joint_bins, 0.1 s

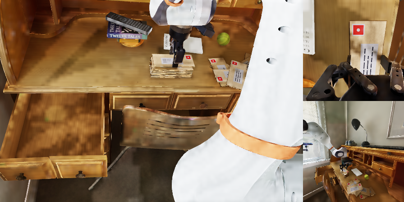R joints -20 33 6 -111 -5 143 -90, 602 -162 67, 0 0 -100, -98 22 0, 69. Camera -70 233 713, 58 -29 -76, -32 -94 11

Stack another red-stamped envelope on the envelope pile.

129 129 128 128 128 129 128 116
